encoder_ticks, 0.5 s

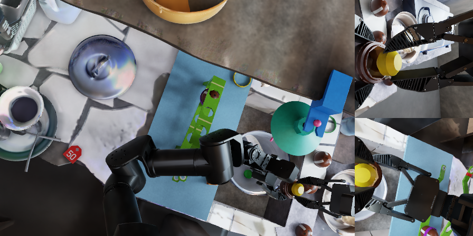R joints -3 -68 -5 -143 -22 40 81, 296 -175 453, -7 62 -78, 98 18 6, 36. L joints -37 23 -52 -123 20 53 -49, 297 -164 396, -19 -85 -49, -98 21 1, 60. Camera 217 299 1380, 16 -7 -98, 33 -94 12
2009,1279,1989,426,1793,2499,2969,36,1627,2308,1459,644,2276,2652,1486,60

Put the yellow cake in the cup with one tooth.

2020,1282,2004,430,1807,2488,2958,51,1627,2308,1458,644,2276,2652,1486,18
